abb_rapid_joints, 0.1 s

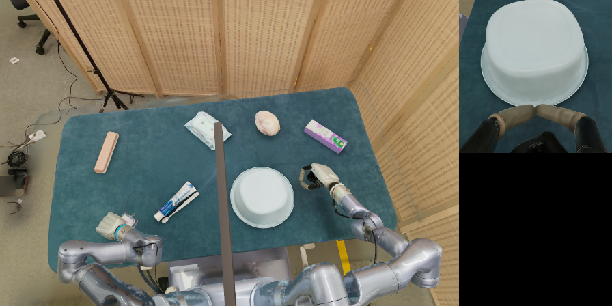R joints 9 -70 38 -86 -105 22 40, 388 -304 111, -4 67 -74, 100 5 0, 0, tips 7 103 104, -4 108 139, -13 81 90, -30 76 87, -48 78 84. L joints -35 -87 -26 -114 -13 109 42, 295 383 73, 19 -18 -97, 60 80 -3, 60, tips 7 82 129, 23 134 143, 29 76 97, 41 77 77, 57 76 69. Camera 19 -9 1231, 42 -3 -91, -9 -100 -1
T_ROB_R: MoveAbsJ [8.9,-69.6,37.5,-85.5,-105.5,21.5,39.8], vmax, fine, tool0;
T_ROB_R: g_MoveTo 0.0;
T_ROB_R: Set_thumb [7.1,103.3,104.2];
T_ROB_R: Set_index [-4.1,108.4,138.8];
T_ROB_R: Set_middle [-13.3,80.8,90.2];
T_ROB_R: Set_ring [-30.0,75.9,86.6];
T_ROB_R: Set_little [-48.2,77.5,84.0];
T_ROB_L: MoveAbsJ [-35.2,-86.9,-26.2,-114.2,-12.5,108.7,41.7], vmax, fine, tool0;
T_ROB_L: g_MoveTo 59.7;
T_ROB_L: Set_thumb [7.2,82.0,129.4];
T_ROB_L: Set_index [23.0,133.5,142.9];
T_ROB_L: Set_middle [29.0,76.0,96.9];
T_ROB_L: Set_ring [40.6,76.7,76.7];
T_ROB_L: Set_little [56.7,75.6,69.0];

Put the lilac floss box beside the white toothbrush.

T_ROB_R: Set_thumb [7.1,103.3,104.3];
T_ROB_R: Set_index [-4.0,107.9,138.6];
T_ROB_L: MoveAbsJ [-39.6,-92.1,-26.6,-114.3,-13.0,113.9,41.8], vmax, fine, tool0;
T_ROB_L: g_MoveTo 42.7;
